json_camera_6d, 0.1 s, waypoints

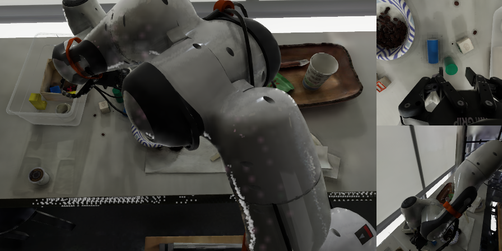R -245 -128 954, 2 46 89, -98 -18 11, 51. Camera 870, -1 -46 -89
{"arm": {"position": [-0.245, -0.128, 0.954], "rotation": [-0.215, 0.868, -0.448, -0.977, -0.183, 0.114], "gripper": 0.051}}

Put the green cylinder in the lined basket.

{"arm": {"position": [-0.244, -0.128, 0.954], "rotation": [-0.219, 0.865, -0.451, -0.975, -0.187, 0.117], "gripper": 0.051}}
